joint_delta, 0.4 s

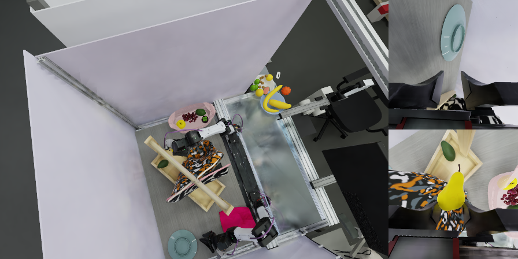R joints 8 117 139 -82 2 25, 439 -239 282, 50 3 -87, -26 -95 -18, 52. L joints 14 106 47 30 3 -88, 477 378 83, 85 15 -50, 49 8 87, 45. Camera 389 -95 1432, -7 -22 -97, -95 30 0

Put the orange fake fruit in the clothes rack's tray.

R503665577649312379474 L500500500500500500501
